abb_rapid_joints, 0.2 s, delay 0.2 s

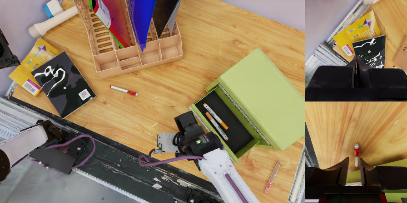R joints 47 92 49 -49 0 -67, 184 -164 24, -2 -2 -100, 92 40 -3, 32. L joints 45 73 61 -53 0 -1, 191 494 152, 29 30 -91, 71 -70 0, 0. Camera 155 1 749, 15 6 -99, 40 -92 0
T_ROB_R: MoveAbsJ [46.5,92.4,49.2,-48.6,0.0,-67.0], vmax, fine, tool0;
T_ROB_R: g_MoveTo 32.0;
T_ROB_L: MoveAbsJ [44.6,73.0,60.8,-52.7,-0.5,-0.6], vmax, fine, tool0;
T_ROB_L: g_MoveTo 0.0;

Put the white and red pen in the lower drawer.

T_ROB_R: MoveAbsJ [46.4,94.1,47.4,-43.6,-0.2,-66.7], vmax, fine, tool0;
T_ROB_R: g_MoveTo 33.2;
